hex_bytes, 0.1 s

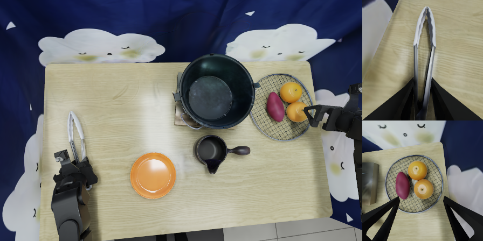R 507 596 126, -6 87 48, 100 8 -3, 92. L -252 712 -34, -17 82 55, 96 0 29, 32. Camera 733, 10 98 15, 99 -10 0

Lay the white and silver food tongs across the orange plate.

87E7EA79780D86D7F3113800800800800800800DA9
